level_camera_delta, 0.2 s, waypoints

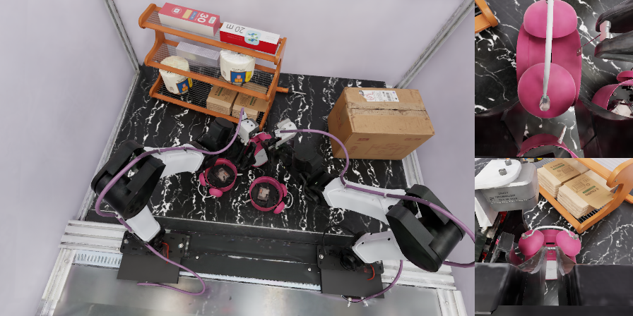R 102 724 427, -52 20 83, 84 -3 54, 9. L 52 808 425, 75 56 37, 55 -20 -81, 57. Camera 882, 1 89 45, 100 -1 0

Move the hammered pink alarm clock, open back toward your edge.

R492498507505504503491 L500500500500500500460
